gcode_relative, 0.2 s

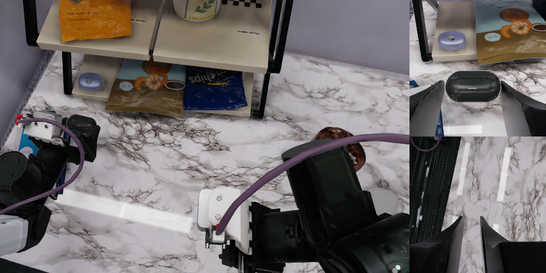R 207 -23 276, -19 77 -62, 98 21 -4, 21. L 389 340 105, 99 0 -12, 0 -100 4, 69. Camera 156 -5 777, 38 10 -92, 25 -97 0

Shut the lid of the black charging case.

T1 G91 G1 X0.0 Y0.0 Z0.0 A0.0 B0.0 C0.0 S19.7
T2 G91 G1 X20.3 Y11.9 Z-5.5 A-0.1 B0.7 C2.5 S28.4
